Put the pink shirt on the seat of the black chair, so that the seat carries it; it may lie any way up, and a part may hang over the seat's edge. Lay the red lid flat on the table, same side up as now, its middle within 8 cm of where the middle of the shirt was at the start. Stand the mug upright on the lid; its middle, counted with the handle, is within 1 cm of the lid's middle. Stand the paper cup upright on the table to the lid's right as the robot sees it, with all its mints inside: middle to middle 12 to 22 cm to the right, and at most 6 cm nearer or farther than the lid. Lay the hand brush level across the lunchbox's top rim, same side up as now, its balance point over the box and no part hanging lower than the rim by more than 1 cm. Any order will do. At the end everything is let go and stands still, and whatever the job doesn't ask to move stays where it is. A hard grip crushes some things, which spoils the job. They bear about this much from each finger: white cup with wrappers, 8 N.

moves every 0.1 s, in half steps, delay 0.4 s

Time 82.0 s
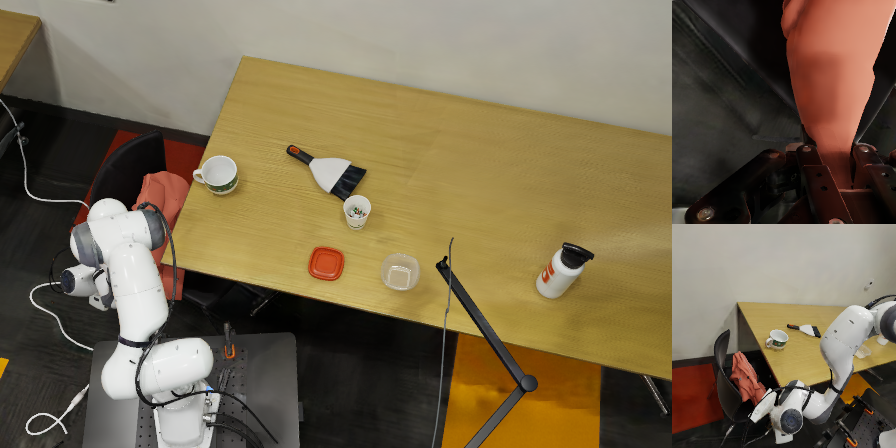C563 R338999453537586535585453525020e369841417

R494536501489500504540
R494532501491498505540
R494530498491498505540
R495532494489498504531
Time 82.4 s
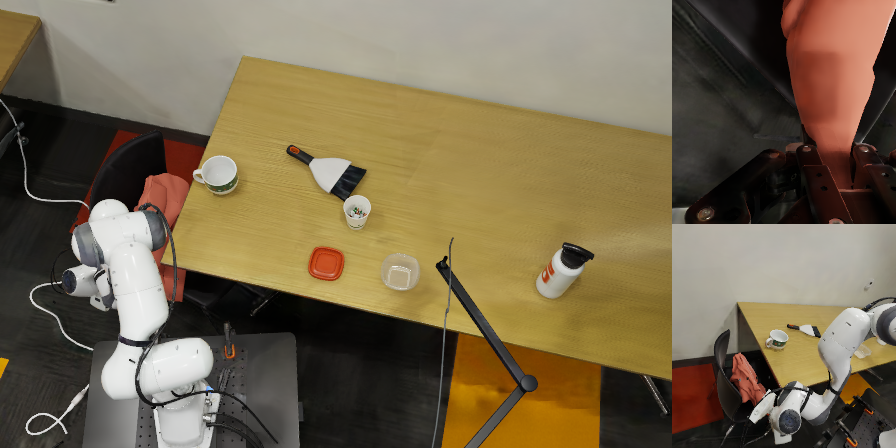C563 R338999453537586534585453525020e369844418

R496530492490498503521
R498524493493500502512
R496516495
R497508498
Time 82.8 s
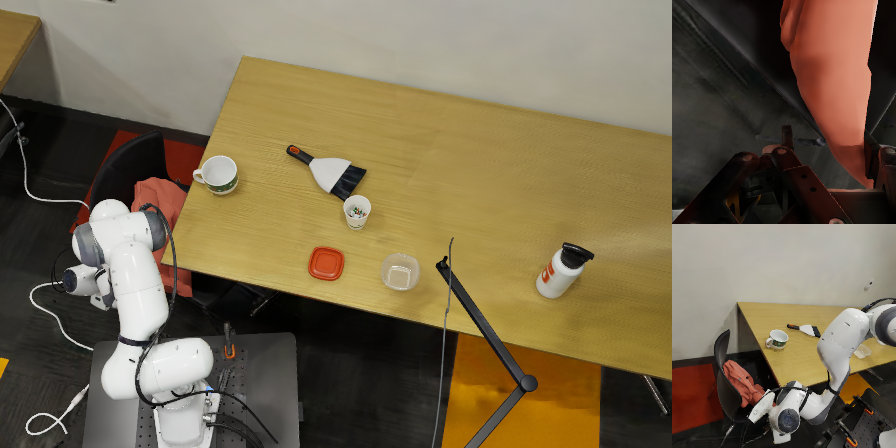C563 R338999454537586534585454525048e369844418

hold
R498496499
R500496500
R501496498
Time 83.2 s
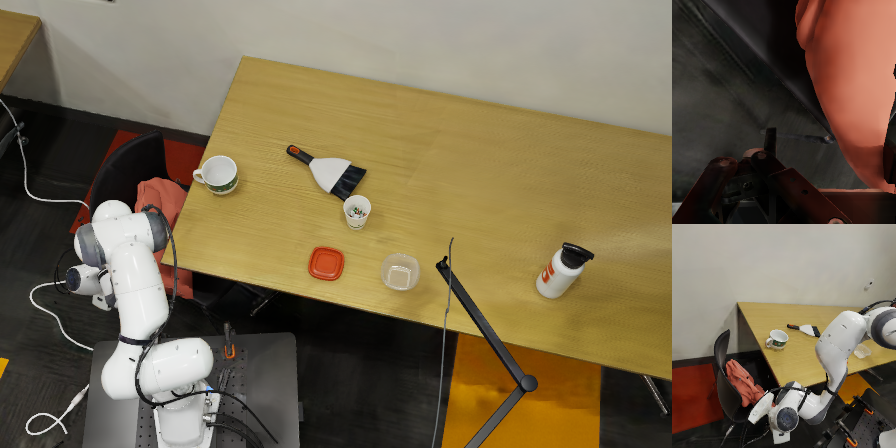C563 R338999453535588531586456527070e369847419

R503496500
R503496500
R503496500
R503496500
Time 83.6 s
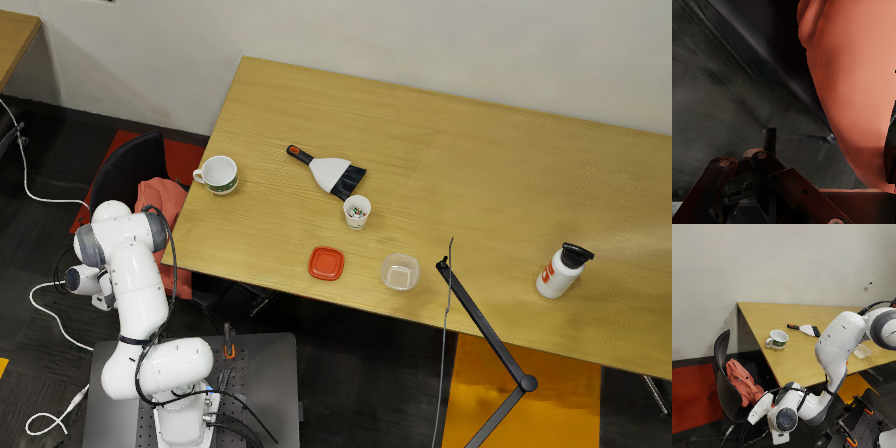C563 R337999453535588531586456527070e369848419

R503496500
R501496498
R501496498
R501496498
R501496498
R501496498
R501496498
R501496498
R501496498
R501496498
R501496498
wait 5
R491476493
R482452484
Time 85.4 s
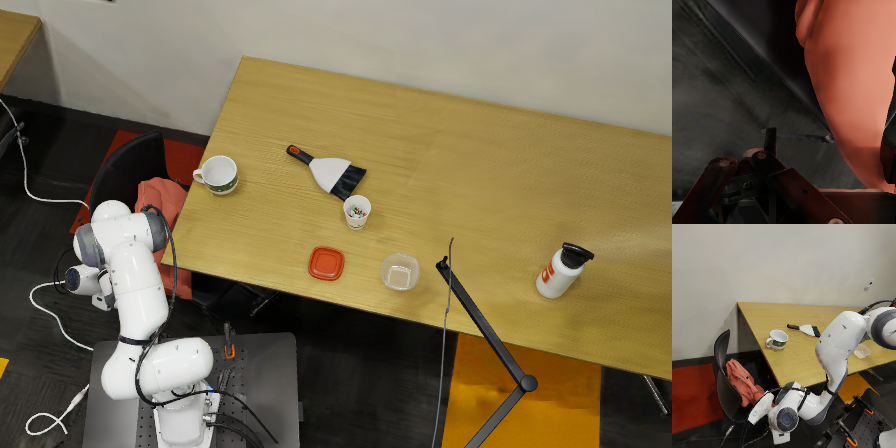C563 R338999453535588531586456527070e369847419

R483428466500508503500
R490410451500514503500
R519414444501526506500
R547422440502534507500
R556442447501534506500
R568448452499536507500
R573450458500538510500
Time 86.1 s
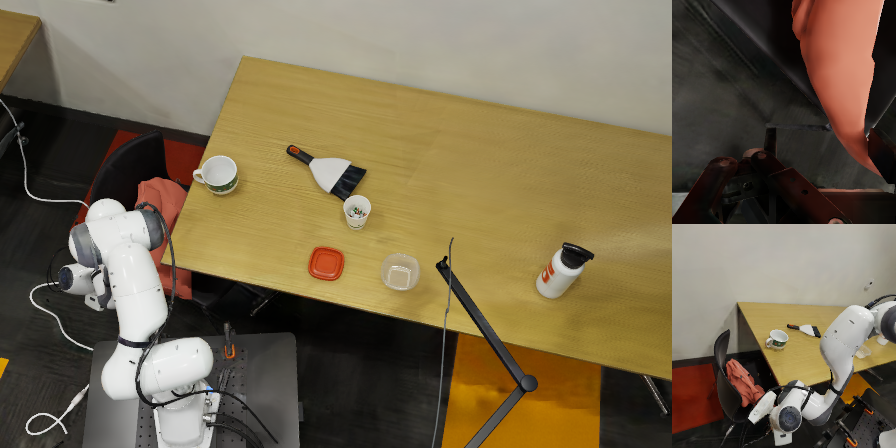C563 R335999450535589529587458525070e368841417

R568454464500536510500
R572450470499536512500
R574448474500536513500
R574448477501534511500
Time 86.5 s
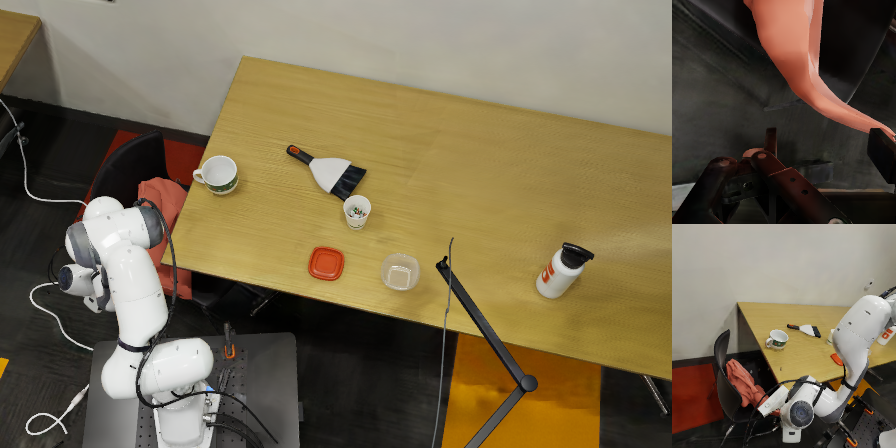C563 R342992443538589525591459509070e371830413

R579446480501536511468
R582446483501536511468
R584446487501536511472
R586446491501536511482
